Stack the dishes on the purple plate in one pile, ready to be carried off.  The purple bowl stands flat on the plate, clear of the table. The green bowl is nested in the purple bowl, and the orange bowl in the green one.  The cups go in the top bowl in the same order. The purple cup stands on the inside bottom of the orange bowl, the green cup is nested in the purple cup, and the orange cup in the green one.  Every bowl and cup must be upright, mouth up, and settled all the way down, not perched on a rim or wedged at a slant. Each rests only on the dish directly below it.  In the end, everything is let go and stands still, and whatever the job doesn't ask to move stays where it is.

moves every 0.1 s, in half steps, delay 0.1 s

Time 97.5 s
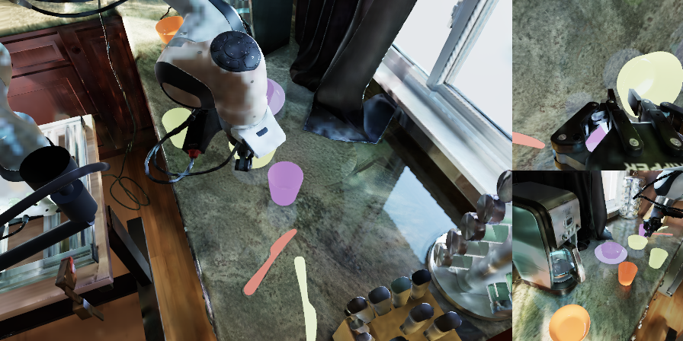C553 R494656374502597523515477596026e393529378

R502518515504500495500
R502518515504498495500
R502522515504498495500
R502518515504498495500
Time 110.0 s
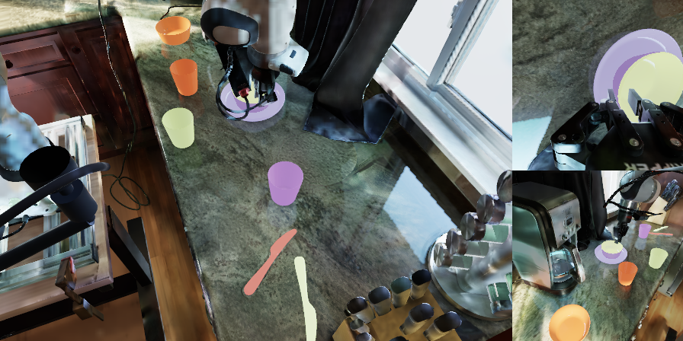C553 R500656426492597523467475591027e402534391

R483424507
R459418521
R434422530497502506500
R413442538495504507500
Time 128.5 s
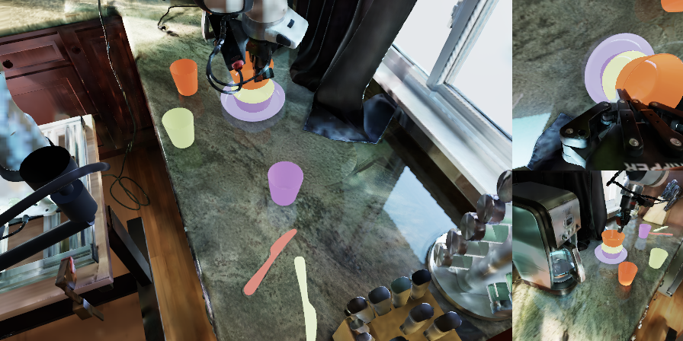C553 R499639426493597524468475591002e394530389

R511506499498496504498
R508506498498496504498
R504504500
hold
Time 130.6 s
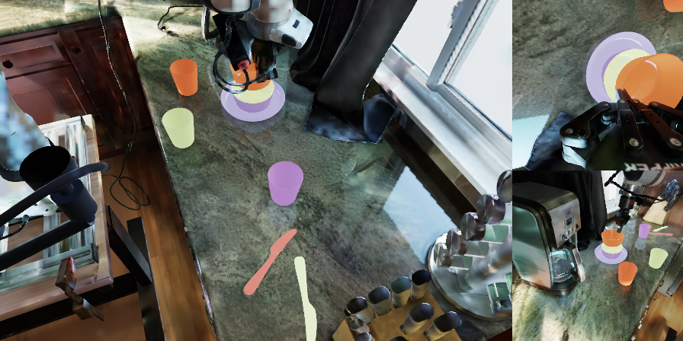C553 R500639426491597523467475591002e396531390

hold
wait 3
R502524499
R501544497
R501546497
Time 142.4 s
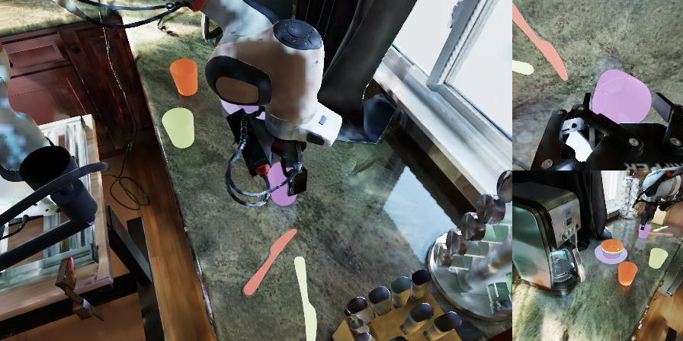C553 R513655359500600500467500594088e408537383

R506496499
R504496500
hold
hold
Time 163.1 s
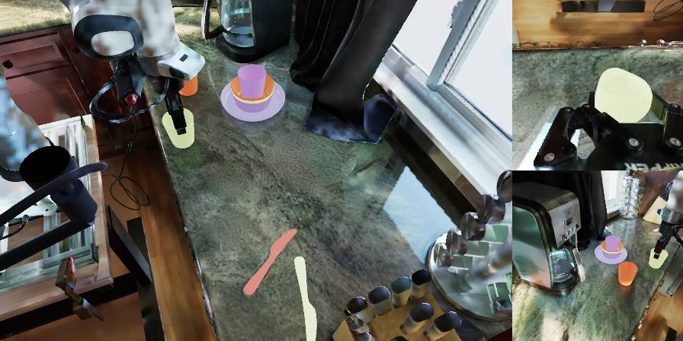C553 R450654402500600500465500594077e356525366

R500500500500502500460
R500500500500502500460
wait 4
R500488500
R500478500
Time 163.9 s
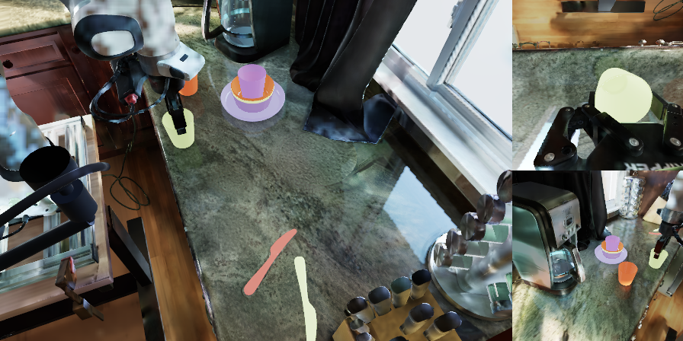C553 R450654402500600500465500594077e355525366

R508450507
R515428514
R539410536
R558400557
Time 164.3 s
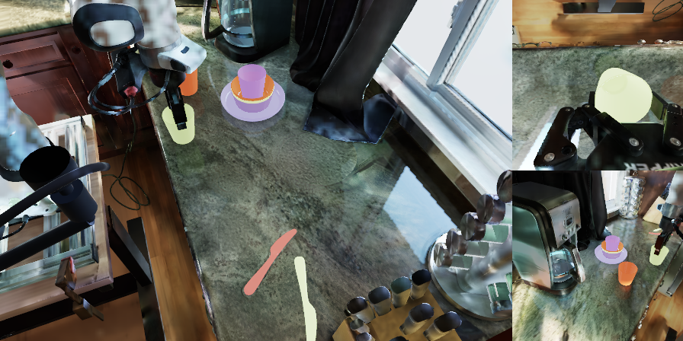C553 R452646402500600500466500594077e353525365

R546428552
R529462539
R512494521
R504508511
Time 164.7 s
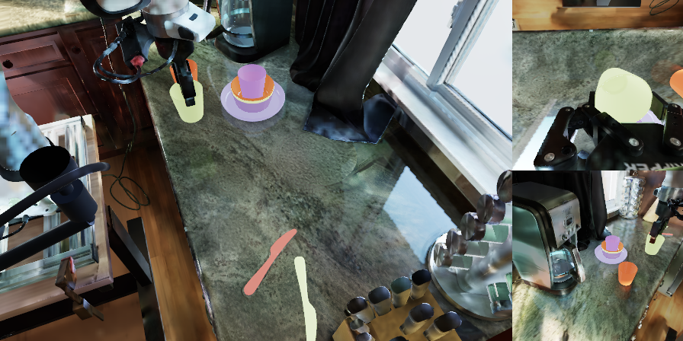C553 R457636407501600501465500594077e353525365

R501510511
R501508511
R503504510
R504502507
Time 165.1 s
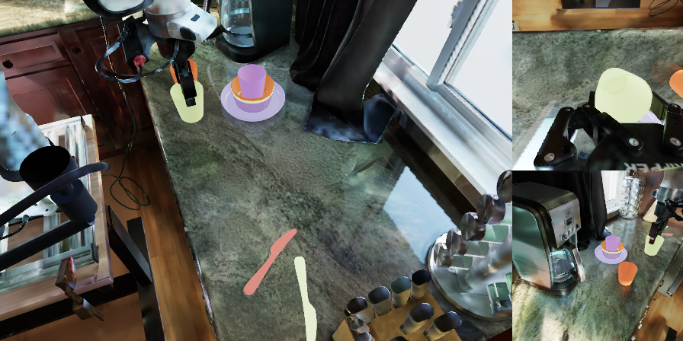C553 R457637408500600500466500594077e355525366

R504500502
hold
hold
R500500496
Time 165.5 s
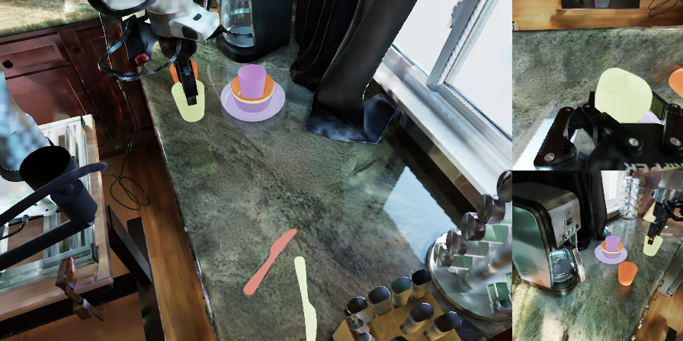C553 R458637409500600500466500594077e355525367

R500500496
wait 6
R506494506
R514490513
R535478529
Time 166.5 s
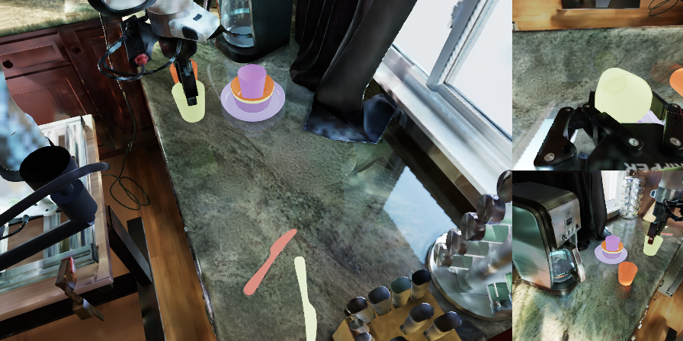C553 R458637408500600500466500594077e356524367

R552468544
R567462554
R573462560
R575464563
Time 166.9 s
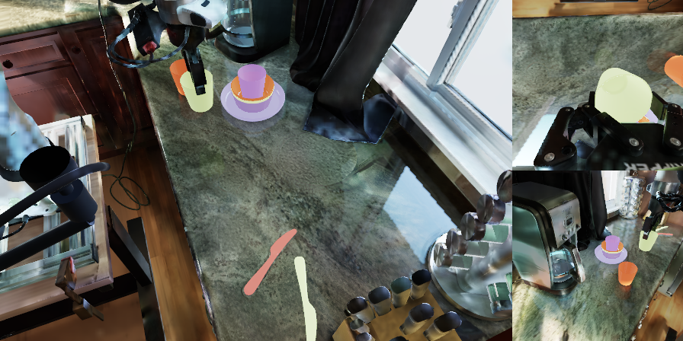C553 R464631413502600501466500594077e359524369

R576464565496498505490
R576466565496498505490
R577464567
R579466566
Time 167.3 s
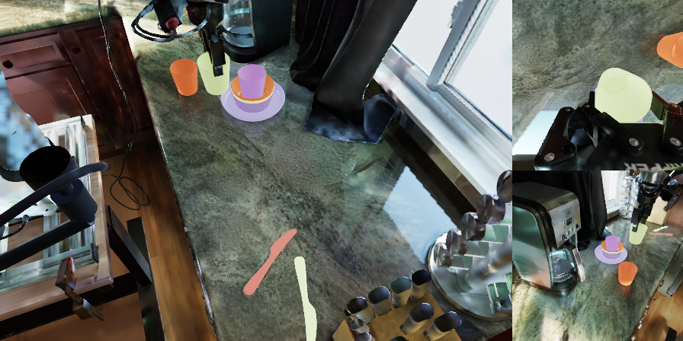C553 R474625422502600501465500594077e367524375

R578470564
R559482547
R555488545
R550492540
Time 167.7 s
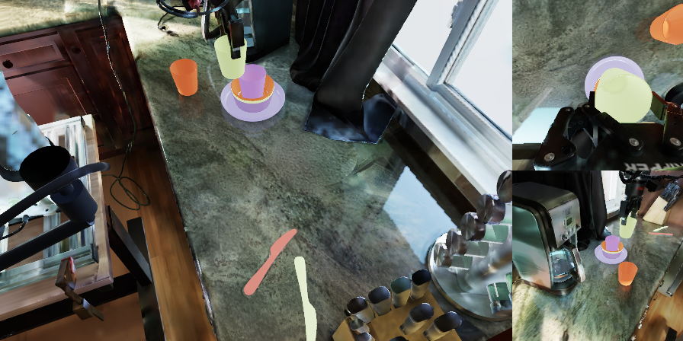C553 R484620430502600501465500594077e376524381

R548492540
R540494535
R533506530
R527514524
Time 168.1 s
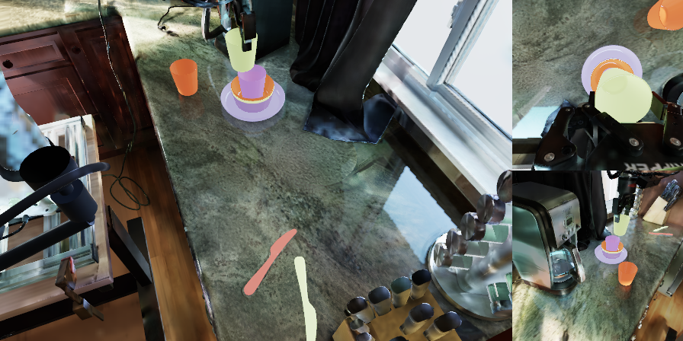C553 R490618434501600501465500594077e381526385

R522518519
R520518519
R520516519
R518514520
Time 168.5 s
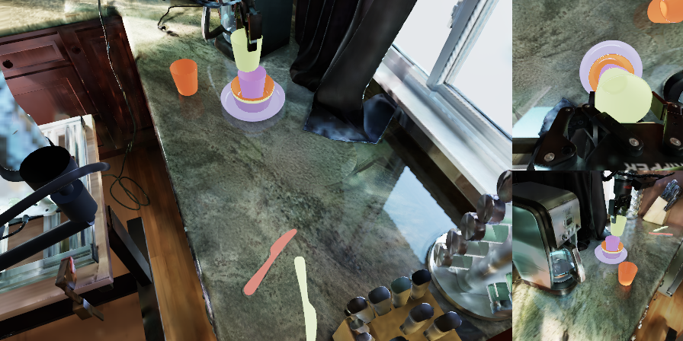C553 R492620436500600500465500594077e385527388

R518514520
R516512516
R512510514
R510508510
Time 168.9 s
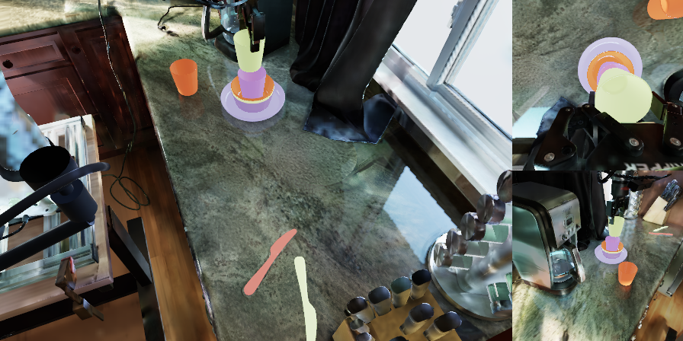C553 R494622438500600500465500594077e387527389

R508506509
R507504508
R506504506
R504504502
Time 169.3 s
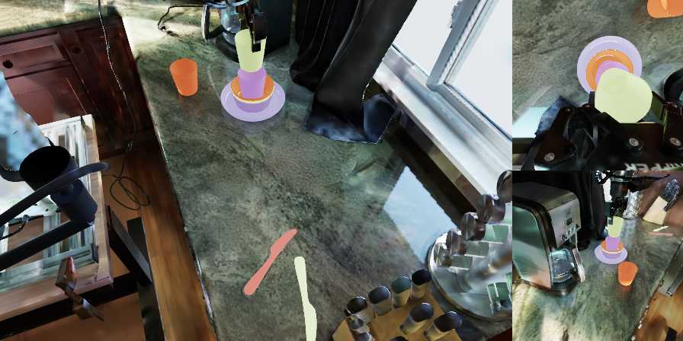C553 R494622439500600500465500594077e388528390

R503502498
R502502496
R502500496
hold
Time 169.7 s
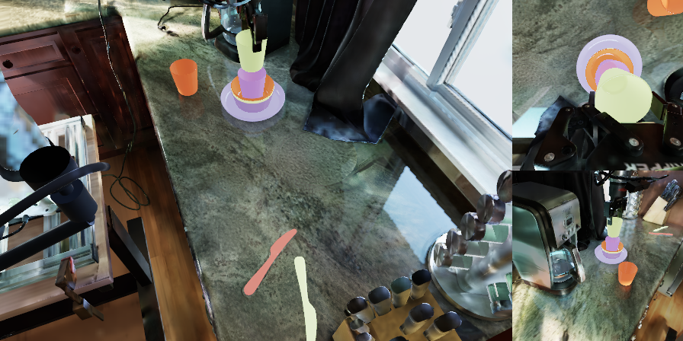C553 R495623439500600499465500594077e388528391

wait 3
R497524502
R497548502
R497570502
R499580503
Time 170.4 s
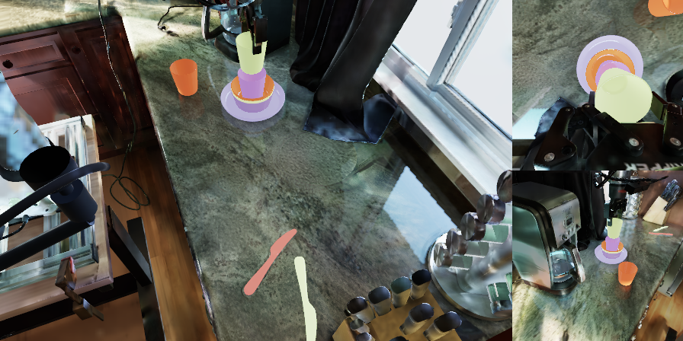C553 R495625439499600499465501594077e389529391

R498566501
R498556501
R498544501
R498538501
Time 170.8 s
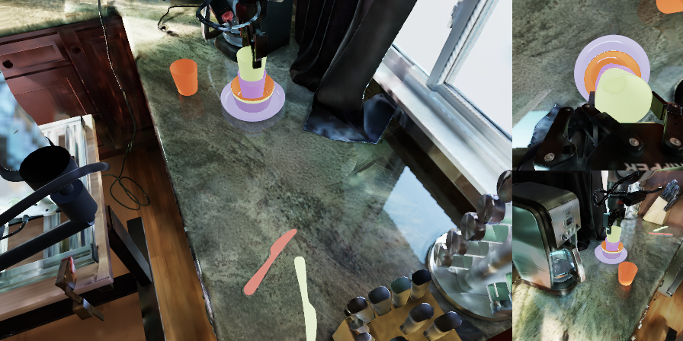C553 R495635439498600498466501594077e392530393

R498534501
R498530501
R498528501
R498526501
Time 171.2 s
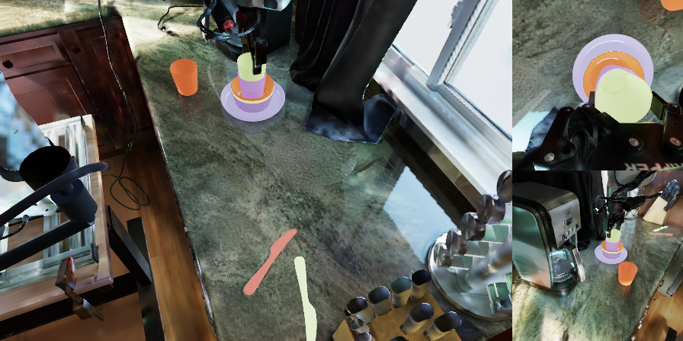C553 R495639439498600498466501594077e393531394

R498526501
R498526501
R498520501
R497514499
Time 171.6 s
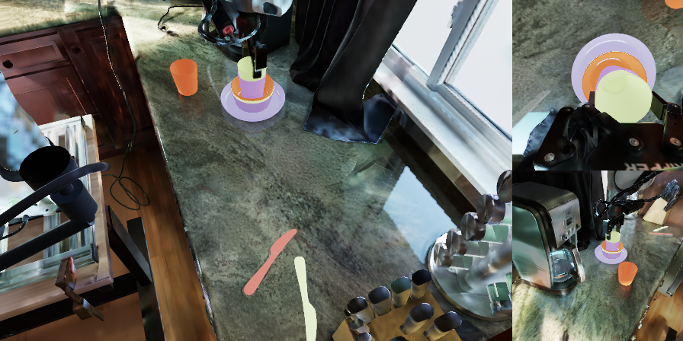C553 R495642439499600498466501594077e394531395

R497508499
R497506499
R498504501
R497504499
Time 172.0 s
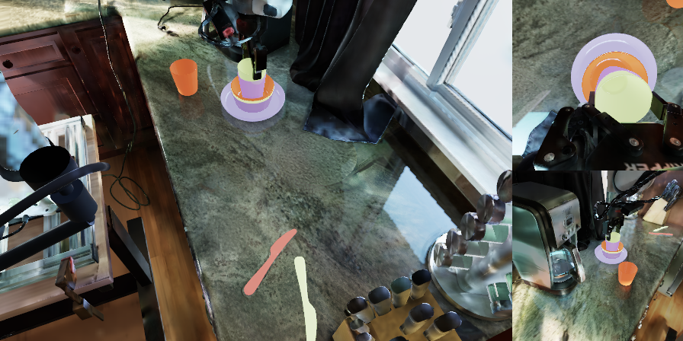C553 R495643439499600498466501594077e394531395

R496504500
R495502498
R495498498
R495498498
